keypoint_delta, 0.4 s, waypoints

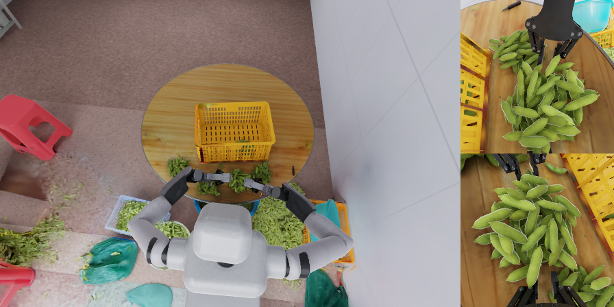R 154 1283 556, -45 72 52, 35 -40 85, 17. L 0 1277 586, 60 74 30, -6 41 -91, 17. Camera 1309, 2 86 51, 100 -2 0

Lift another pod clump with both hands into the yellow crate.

R495469502490497492491494501 L508471496504500491505497499
